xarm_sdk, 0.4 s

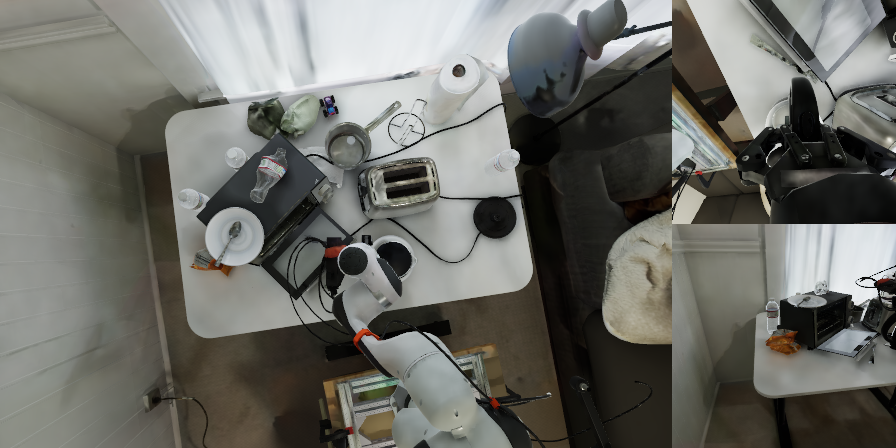R 466 72 156, -6 -18 -98, 98 -22 -2, 39. Camera 502 172 1474, 7 -2 -100, -20 -98 0
arm.set_servo_cartesian([466.3, 72.4, 156.5, -179.0, 11.0, 77.5])
arm.set_gripper_position(391)

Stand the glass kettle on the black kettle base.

arm.set_servo_cartesian([468.4, 74.0, 208.5, -180.0, 13.1, 78.9])
arm.set_gripper_position(8)
